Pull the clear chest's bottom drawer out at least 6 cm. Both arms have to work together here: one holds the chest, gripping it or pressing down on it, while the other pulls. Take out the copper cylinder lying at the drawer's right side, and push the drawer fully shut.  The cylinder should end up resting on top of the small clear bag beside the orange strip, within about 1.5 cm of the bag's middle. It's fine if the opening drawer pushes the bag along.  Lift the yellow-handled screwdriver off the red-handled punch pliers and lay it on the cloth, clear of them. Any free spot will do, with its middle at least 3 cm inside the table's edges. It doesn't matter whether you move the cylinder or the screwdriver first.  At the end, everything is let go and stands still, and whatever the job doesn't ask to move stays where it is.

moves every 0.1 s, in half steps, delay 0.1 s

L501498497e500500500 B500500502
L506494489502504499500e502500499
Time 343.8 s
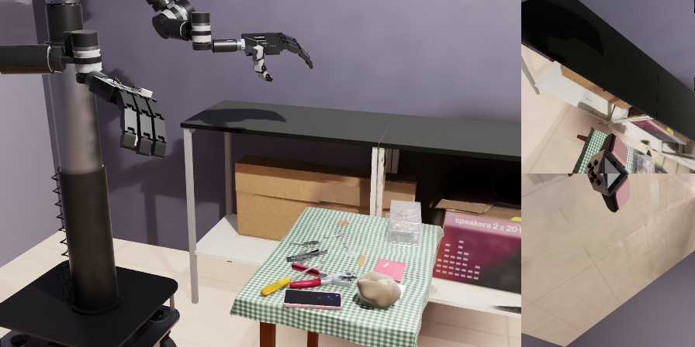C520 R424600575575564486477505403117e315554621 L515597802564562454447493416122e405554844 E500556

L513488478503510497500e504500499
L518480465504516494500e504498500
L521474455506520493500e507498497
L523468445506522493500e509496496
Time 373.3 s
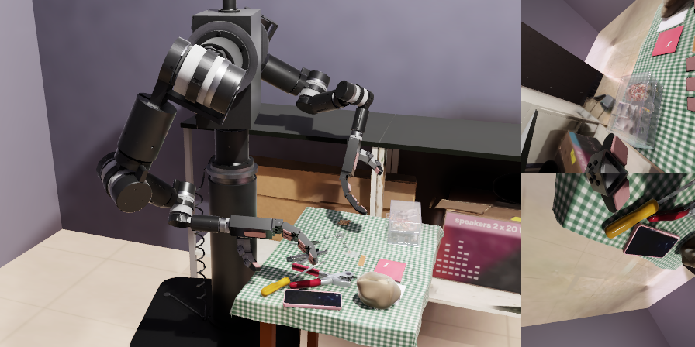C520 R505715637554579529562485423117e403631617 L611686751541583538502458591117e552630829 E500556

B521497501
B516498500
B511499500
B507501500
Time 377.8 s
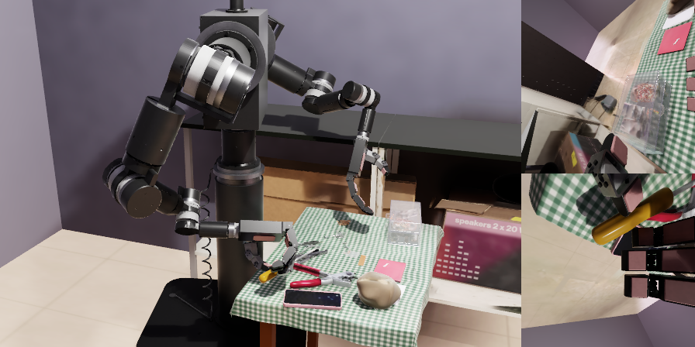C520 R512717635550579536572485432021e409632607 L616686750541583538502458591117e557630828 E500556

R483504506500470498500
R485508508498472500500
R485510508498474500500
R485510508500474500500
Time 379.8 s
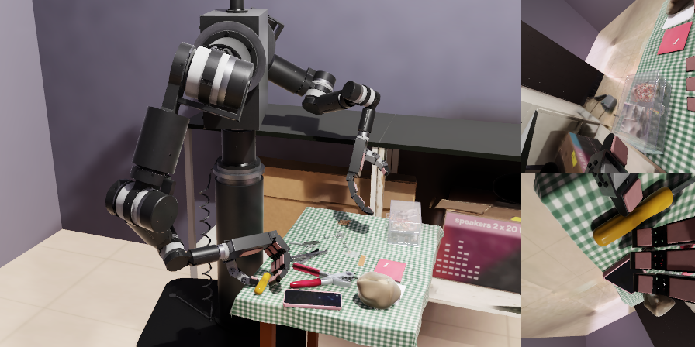C520 R504729640529579554595484472044e417637583 L616686750541583538502458591117e557630828 E500556

R496500500
R496502500
R498490500
R500476500
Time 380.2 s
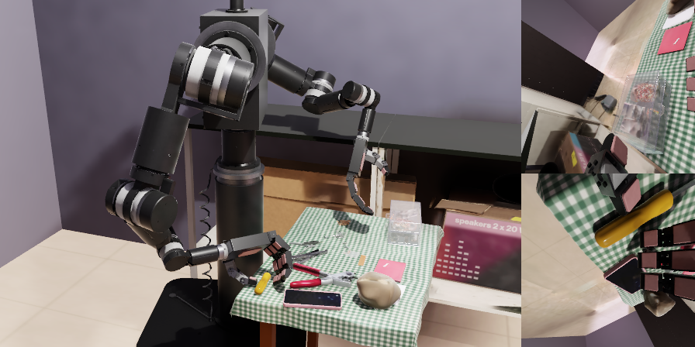C520 R504728640529579554595484472053e417636583 L616686750541583538502458591117e557630828 E500556

R500472500
R498472500
R498484498
R500484498500500500540
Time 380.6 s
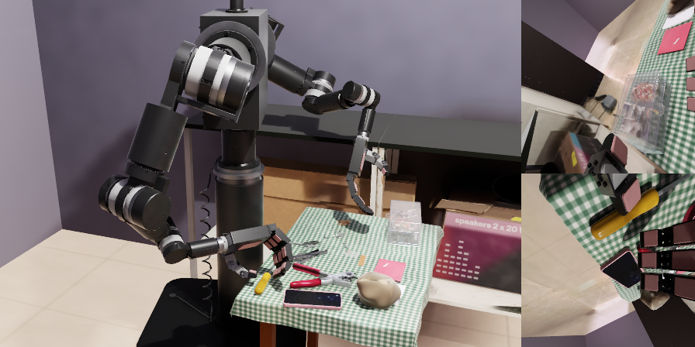C520 R503723640529579554595484472053e413633581 L616686750541583538502458591117e557630828 E500556

R500476500500500500540
R500474500500500500534
R500474500500500500524
R500472500500500500507
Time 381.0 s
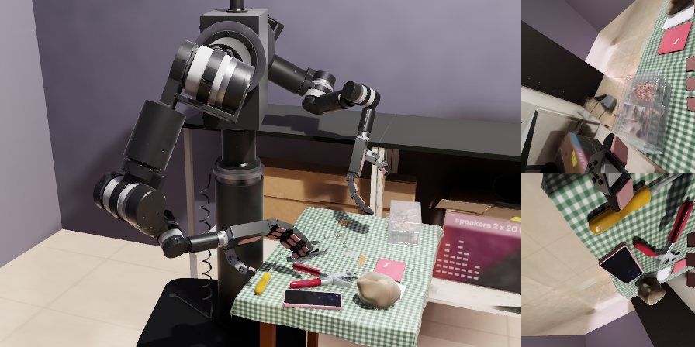C520 R504718640529579554595484472114e411631579 L616686750541583538502458591117e557630828 E500556

R498472498
R498478498e496490482
R500490500e503498486
hold
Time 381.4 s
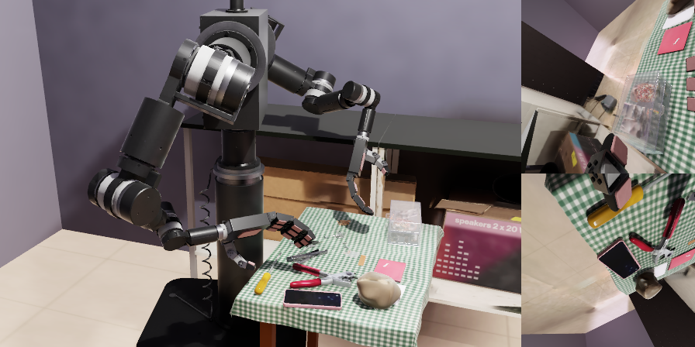C520 R503713640529579554595484472117e409628577 L616686750541583538502458591117e557630828 E500556

hold
hold
R500488500
R500476500
R500474498
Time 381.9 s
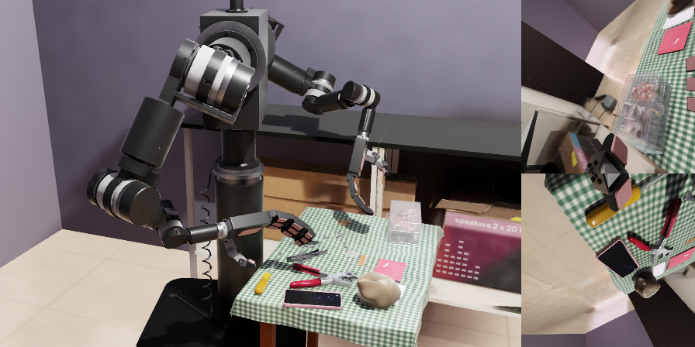C520 R503711640529579554595484472117e408627576 L616686750541583538502458591117e557630828 E500556

R500474498
R500474500
R500474500
R500478500
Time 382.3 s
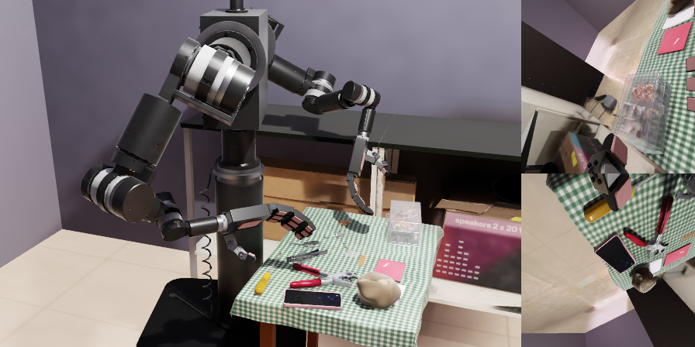C520 R504705640529579554595484472117e406624574 L616686750541583538502458591117e557630828 E500556

R500476500e496490484
R500474498e496488482
R498474500
R498474500
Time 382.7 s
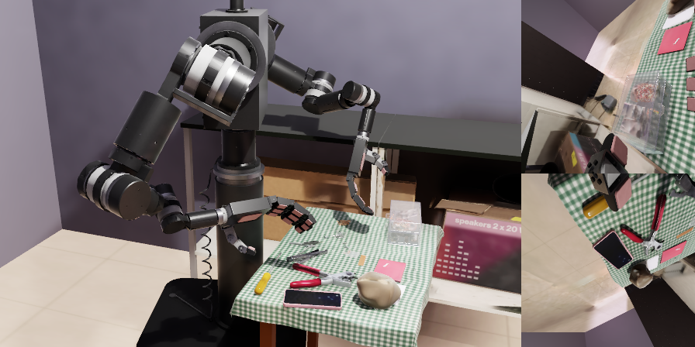C520 R504699640529579554595484472117e404621572 L616686750541583538502458591117e557630828 E500556

R500474500
R500474500
R500476500
R500476498
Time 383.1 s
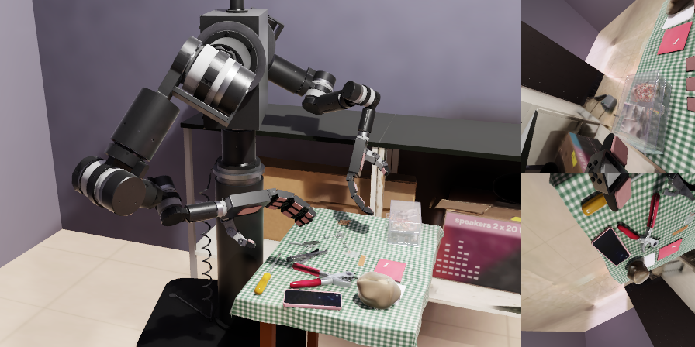C520 R503694640529579554595484472117e402618572 L616686750541583538502458591117e557630828 E500556

R500474498
R500474500
R500474500
R500474500
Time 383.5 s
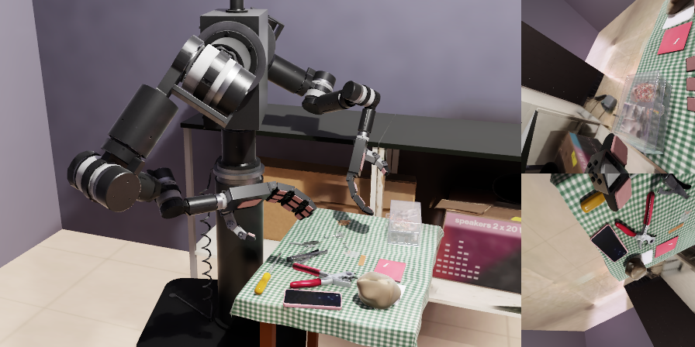C520 R503688640529579554595484472117e400614571 L616686750541583538502458591117e557630828 E500556

R500474500
R500478500
R500490498
hold
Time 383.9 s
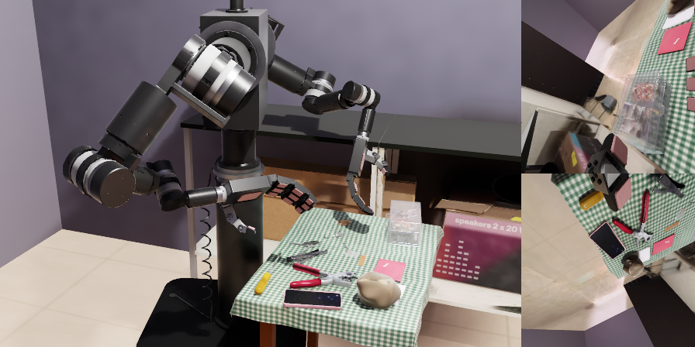C520 R503683640529579554595484472117e398612571 L616686750541583538502458591117e557630828 E500556

hold
hold
R511502505502500502500
R521502510502498504500
R525502511502498504500
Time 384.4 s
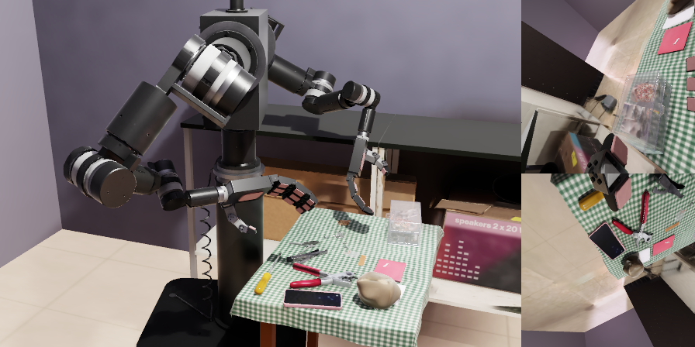C520 R505683641528579555595486473117e398613571 L616686750541583538502458591117e557630828 E500556

R525502511502498504500
R527502511502498504500
R527502511502498504500
R519502508
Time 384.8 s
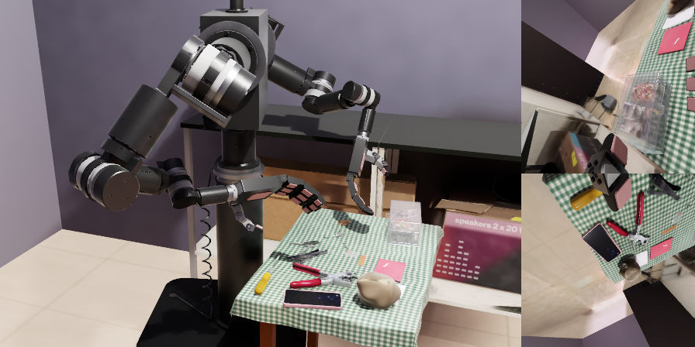C520 R510684644524579557596490474117e400616574 L616686750541583538502458591117e557630828 E500556

R521502508502498502500
R525502509502498504500
R527500509502498504500
R525502511502498504500
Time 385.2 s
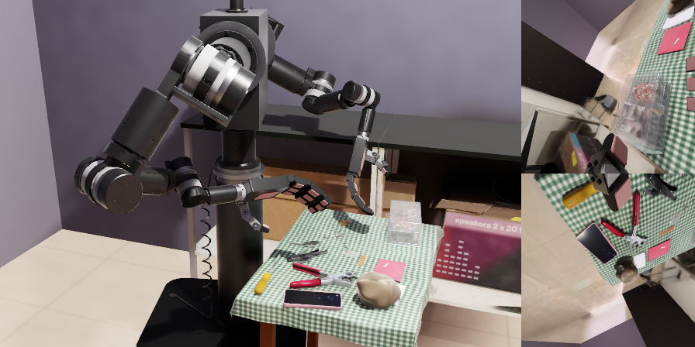C520 R515684646521578559597493476117e402620576 L616686750541583538502458591117e557630828 E500556

R525502509502498504500
R525502509502498504500
R521500508
R521500508502500504500
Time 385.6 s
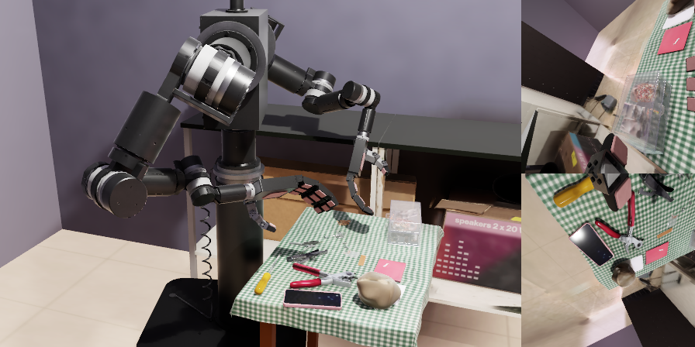C520 R520685648517578560597496477117e405624578 L616686750541583538502458591117e557630828 E500556

R525502509505498506500
R527500509
R527502509502498502500
R527502509502498504500
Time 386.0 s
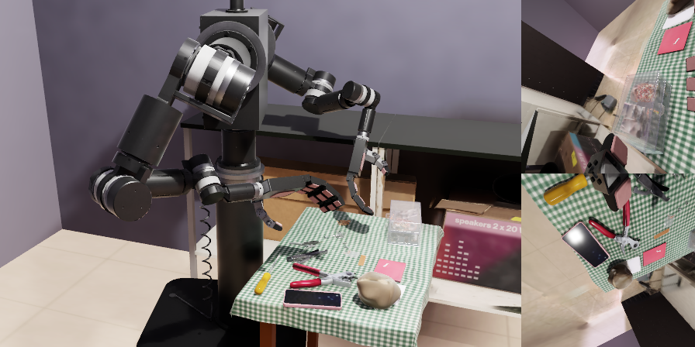C520 R525685650514577562598499478117e408628581 L616686750541583538502458591117e557630828 E500556

R527502509502498504500
R521500508
R521500506502498502500
R523502510502498504500
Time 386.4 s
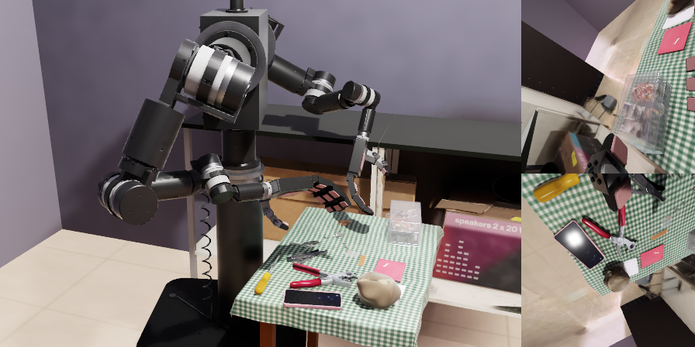C520 R530686652511576564598502480117e413632583 L616686750541583538502458591117e557630828 E500556

R527502509502498504500
R527502509502498504500
R527500509502498504500
R527500509502498504500
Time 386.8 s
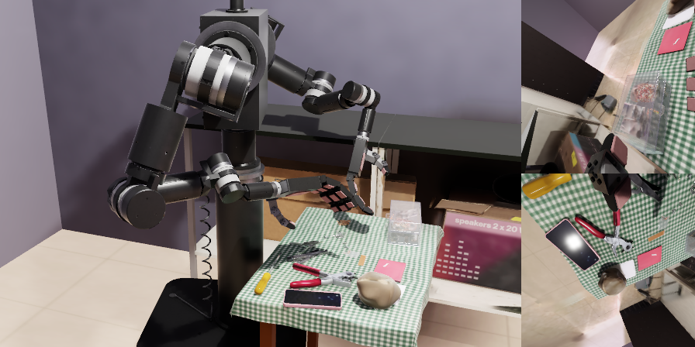C520 R536686654507575565598506482117e418637586 L616686750541583538502458591117e557630828 E500556

R521502506
R521502508502500504500
R525502509503498506500e534522498
R527500509502498504500e537522492
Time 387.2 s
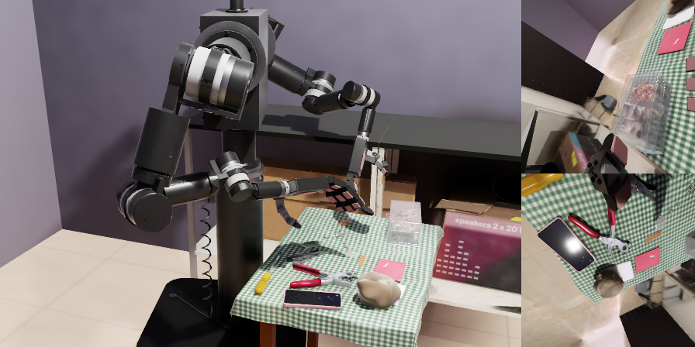C520 R540687656504574567598510483117e423640588 L616686750541583538502458591117e557630828 E500556

R527502509500496502500
R527502509
R527502509502498502500
R519502508
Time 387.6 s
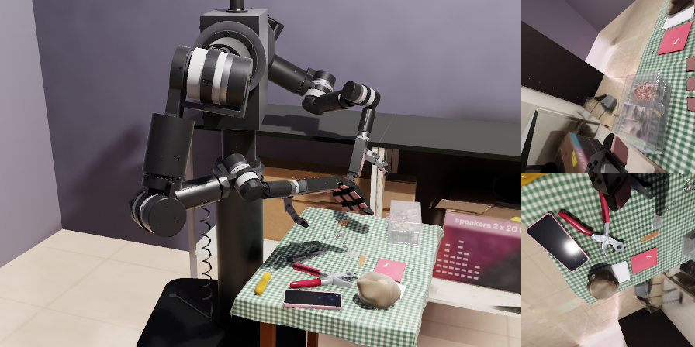C520 R545687658502574568598512485117e430644588 L616686750541583538502458591117e557630828 E500556

R521502508502498504500
R523502512503498506500
R527500509502498504500
R527502509
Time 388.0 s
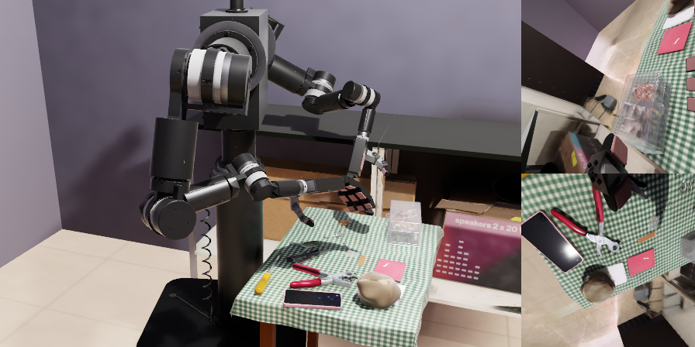C520 R550688660498572569598516487117e436647589 L616686750541583538502458591117e557630828 E500556

R527502509502498504500
R525502511503498506500
R521500508
R519502508502498502500
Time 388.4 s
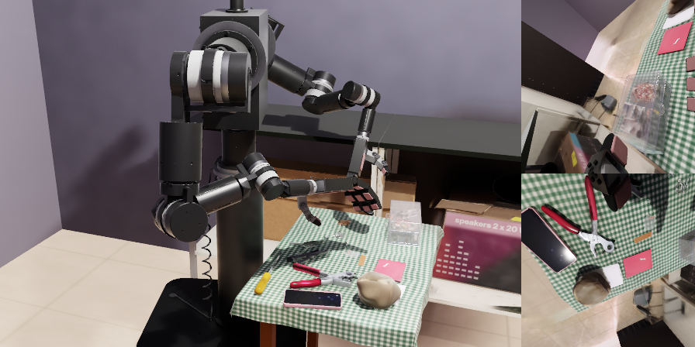C520 R556688663494571570597519488117e444650591 L616686750541583538502458591117e557630828 E500556

R523504510504498504500
R527502511502498504500
R525502511502498504500
R525502511502498504500
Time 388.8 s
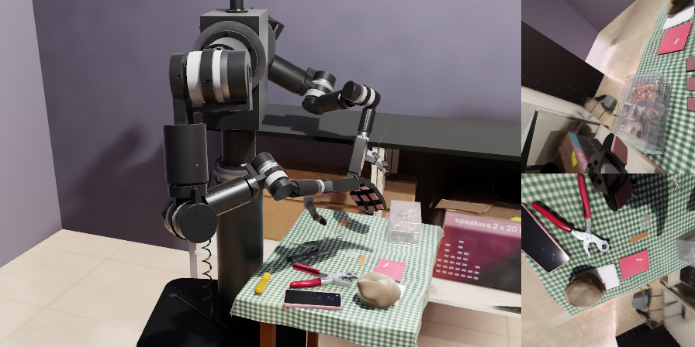C520 R561689665491569572597522490117e451652592 L616686750541583538502458591117e557630828 E500556

R525504511502498504500
R521502510
R519502508502498502500
R521504512502496504500
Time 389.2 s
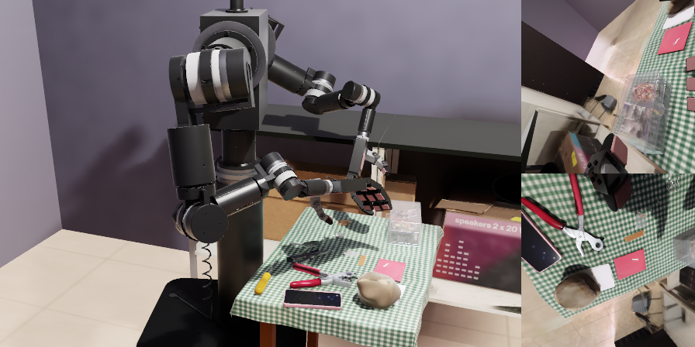C520 R566689667489567573597525492117e457653593 L616686750541583538502458591117e557630828 E500556

R525504511502498504500
R526502513502498504500
R526504513502498504500
R525504511502498504500
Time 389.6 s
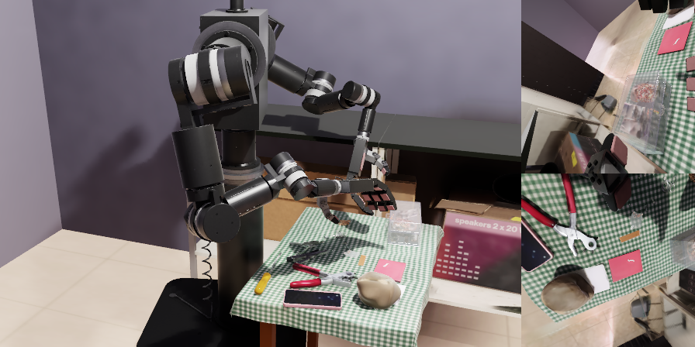C520 R570690669485566574596528494117e464654593 L616686750541583537502458591117e557630828 E500556

R519502508
R519502510502498504500
R522504514503498506500
R526504513502498504500
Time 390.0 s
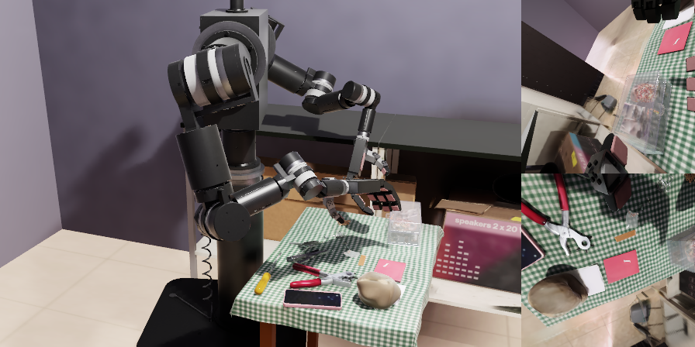C520 R575691672482564575595531496117e471654594 L616686750541583537502458591117e557630828 E500556

R524504516502498504500
R524504514502498504500
R524504514502498504500
R519504510
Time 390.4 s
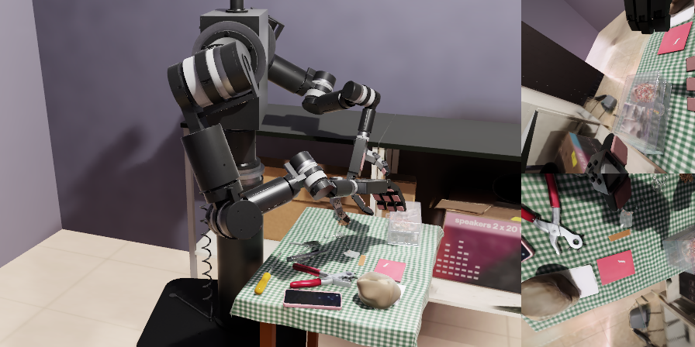C520 R581692675479562576594534498117e479654595 L616686750541583537502458591117e557630828 E500556

R517504512502498502500
R522506516502496504500
R524504516502498504500
R522504514502498504500
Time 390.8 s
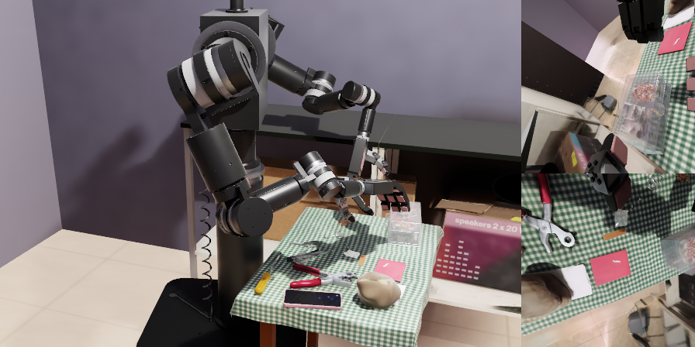C520 R585693678476560576593537500117e485653596 L616686750541583537502458591117e557630828 E500556

R522506514502498504500
R524504516502498504500
R520504514502498504500
R519504512502498504500
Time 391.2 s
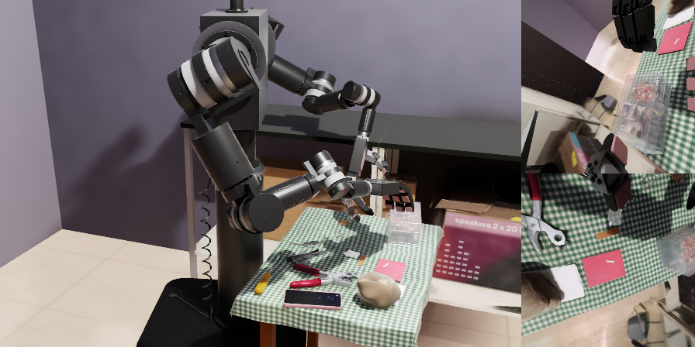C520 R590694681473557577592540503117e492652597 L616686750541583538502458591117e557630828 E500556

R520506514502498504500
R522506516502498504500
R522506518502498504500
R522506516502498504500
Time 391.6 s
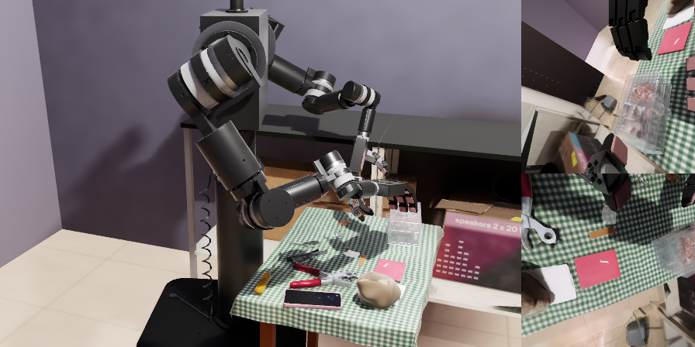C520 R594696684470555578590542505117e499650599 L616686750541583537502458591117e557630828 E500556

R520506514502498504500
R520504514502498504500
R511502509
R509502507
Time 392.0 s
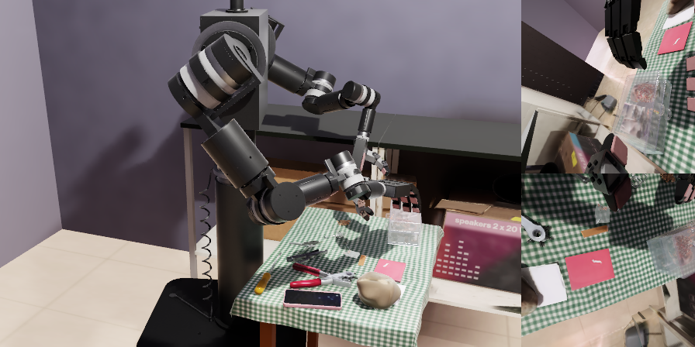C520 R598697687468553578589545507117e505648600 L616686750541583537502458591117e557630828 E500556

R513504511500498502500
R513504511e526490501
R511504509502498502500
R509504509
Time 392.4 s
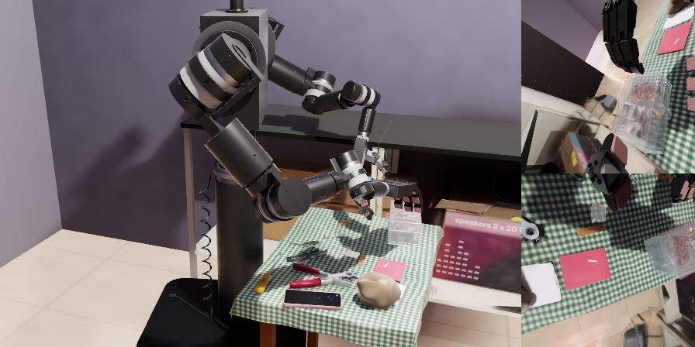C520 R600697690466552578589546508117e509646601 L616686750541583538502458591117e557630828 E500556

R511502507500500502500
R509502507
R507502505502500502500
R507502505
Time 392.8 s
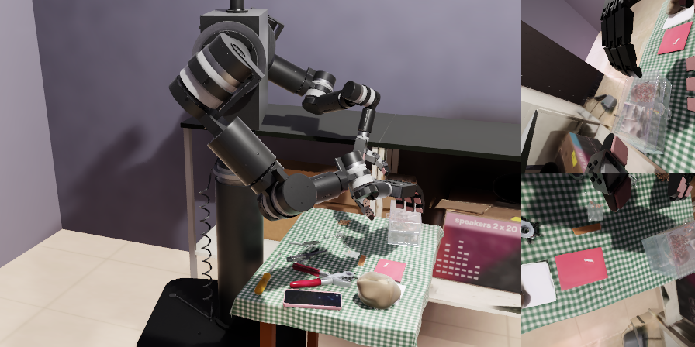C520 R602698691465551579588547509117e512645602 L616686750541583538502458591117e557630828 E500556

R507502505
R505502506500498502500
R504502504
R504502504
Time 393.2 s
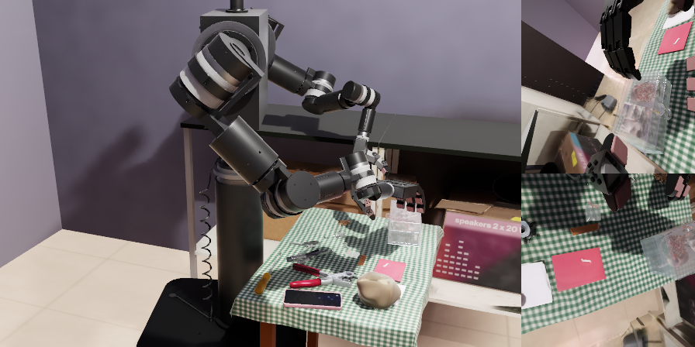C520 R604698692464550579587548510117e514644603 L616686750541583538502458591117e557630828 E500556

R504502504
R504502504
R502502504
R502502504
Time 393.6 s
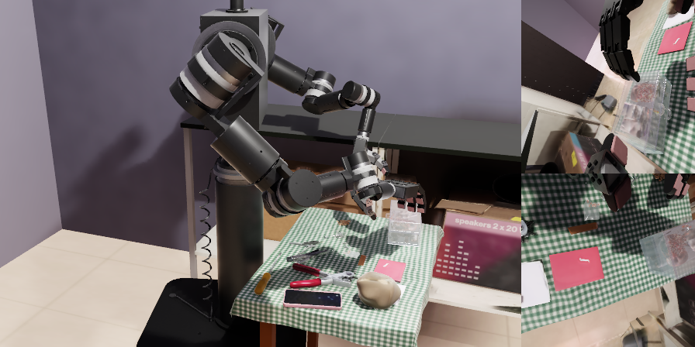C520 R605699693464550579587548510117e515643603 L616686750541583538502458591117e557630828 E500556

R504502504500500502500
R504500502
R504500502
R502502504502498502500
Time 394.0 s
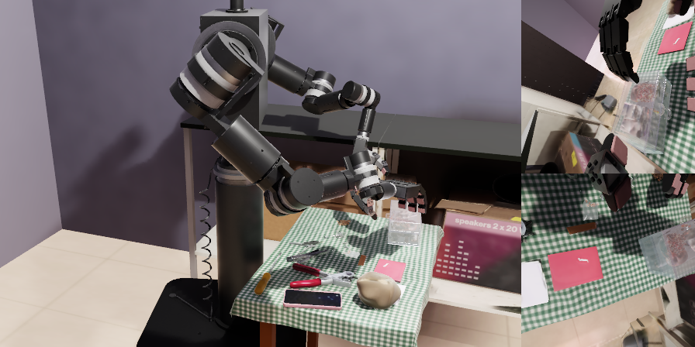C520 R605699693463550579587548510117e517643604 L616686750541583538502458591117e557630828 E500556

R502502504
R504502504
R502502502
hold
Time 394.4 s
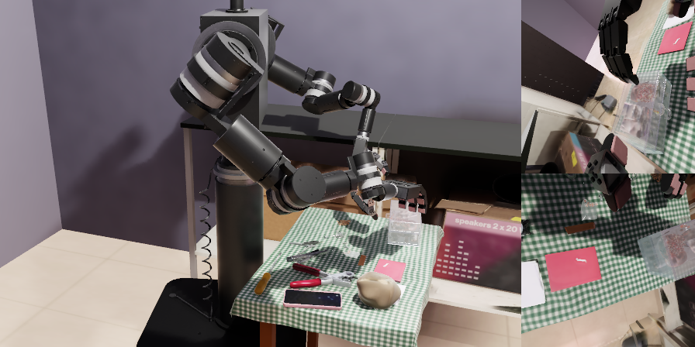C520 R606699694462548579586549511117e518642604 L616686750541583538502458591117e557630828 E500556

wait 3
R500504500 L508510501
R500508500 L518518500
R500506502 L518516498
R498506502 L516516498
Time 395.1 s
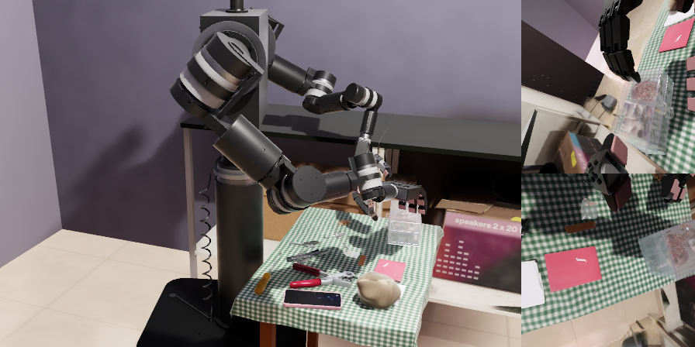C520 R606700694462549579586549511117e518642605 L619689750541583537502458591117e558630827 E500556

R498508500 L518518498
R498508500 L516516498500498500500
R498508500 L516516498
R500508500 L520518500
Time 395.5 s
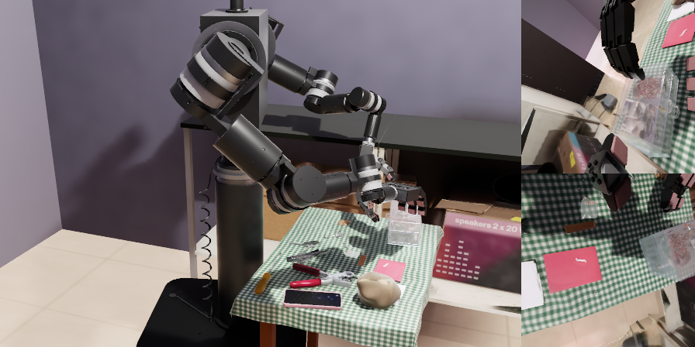C520 R606702694462549579587549511117e518642605 L623692749540583538501458591117e559629825 E500556

R500508502 L518516500
R498512502 L520508496e501498476
R500516500 L523504494e505494471
R500512500 L516504494
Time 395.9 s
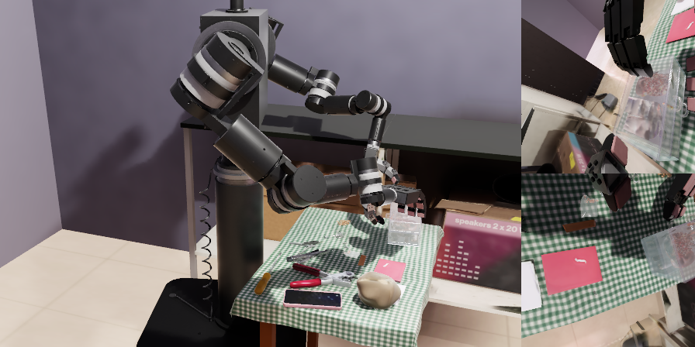C520 R606704694462549579587549511117e518642606 L627695749541583538501458591117e560628821 E500556

R498506500 L510500497
R498506498 L510500497
R498506498 L510500497
R498506498 L508500497
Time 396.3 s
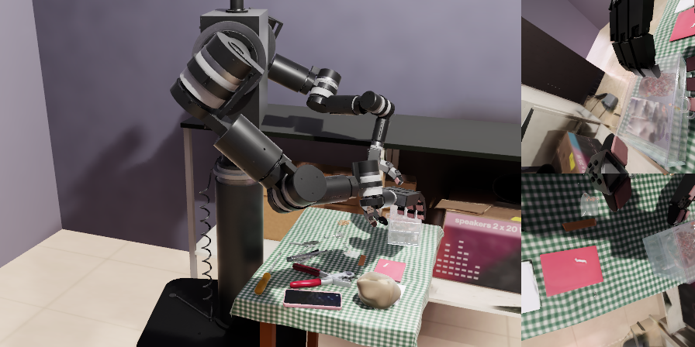C520 R606706694462549579587549511117e518642606 L630695748540583538501458591117e561626819 E500556

R500506498 L504500498
R500506498
L502506500
L502510500
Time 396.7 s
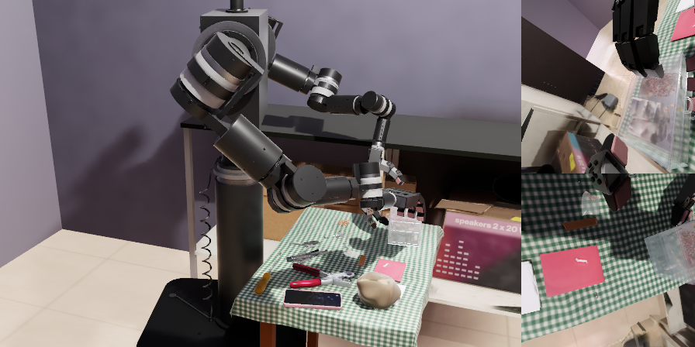C520 R605707694462549579586549511117e518642606 L630695748540583538501458591117e561626818 E500556

L500512500
L498514500
L498508502
hold
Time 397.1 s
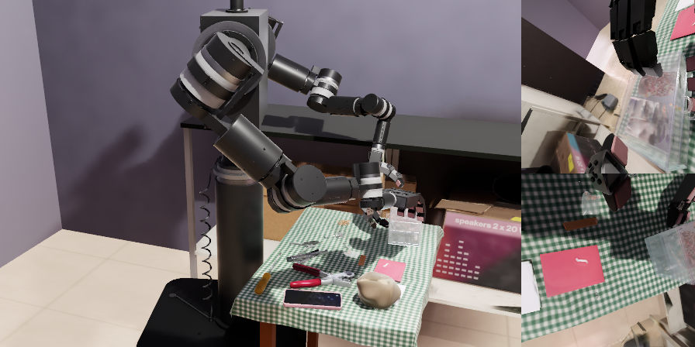C520 R605707694462549579586549511117e518642606 L631697747541583537501459591117e561626817 E500556

L496502502
L492502503
L490500505
L490500505
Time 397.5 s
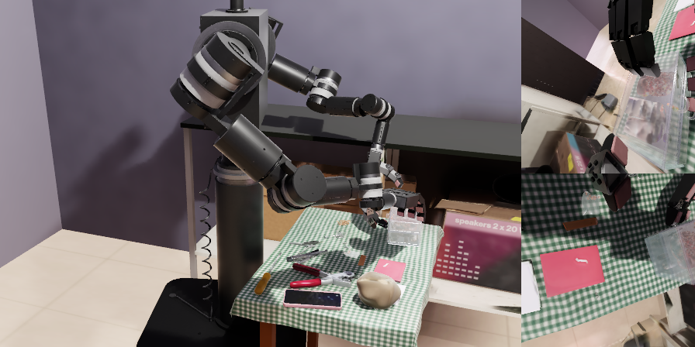C520 R605707693462549579586549511117e518642606 L629698748541583537501459591117e560627818 E500556

L486502505
L479502506
L477502506
L477502506
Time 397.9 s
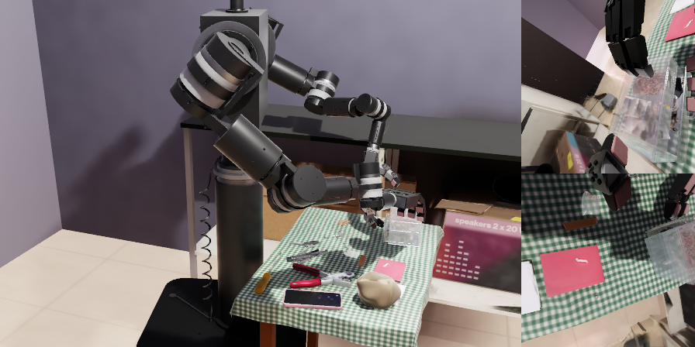C520 R605707693462549579586549511117e518642606 L626698749541583538501458591117e558629821 E500556

L477502506
L477502506
L477502506
L477500506
